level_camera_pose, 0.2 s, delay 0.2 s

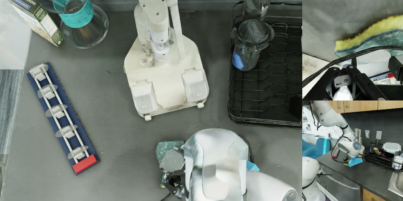R -38 849 124, -57 74 35, -52 0 -85, 57. Camera 888, -10 95 31, 99 10 0
R491712281443574535448500415057

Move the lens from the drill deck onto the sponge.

R490712281443574535448500415017
